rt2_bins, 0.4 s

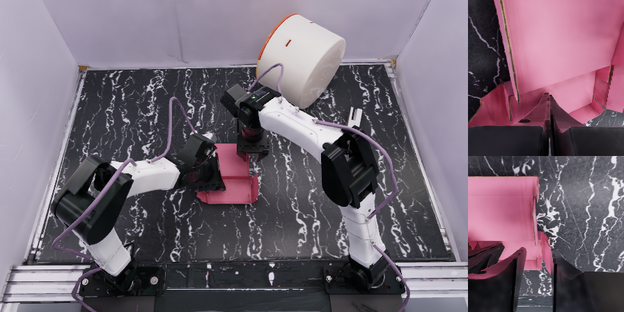R 327 -29 89, 24 -1 -97, -1 -100 1, 32. L 268 57 18, 38 -45 -81, -7 -88 46, 0. Camera -183 21 946, 51 0 -86, -1 -100 0

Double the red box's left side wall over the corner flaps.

0 106 121 129 129 90 124 127 128 128 128 128 128 128 255
